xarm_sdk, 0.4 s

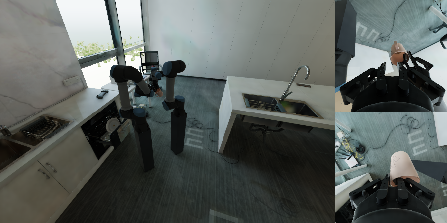R 435 -170 83, 1 -5 -100, -95 -31 0, 9. L 351 -107 124, 12 -80 -59, 96 -7 28, 35. Camera -1040 591 861, 69 -45 -57, -54 -84 0
right.set_servo_cartesian([434.6, -169.5, 82.8, 179.9, -2.9, -71.6])
right.set_gripper_position(88)
left.set_servo_cartesian([351.3, -106.7, 123.6, 154.7, 48.9, 66.4])
left.set_gripper_position(355)

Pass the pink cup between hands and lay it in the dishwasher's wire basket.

right.set_servo_cartesian([434.6, -169.6, 82.7, 179.9, -2.9, -71.5])
right.set_gripper_position(3)
left.set_servo_cartesian([354.1, -133.0, 101.6, 156.0, 48.2, 67.3])
left.set_gripper_position(356)
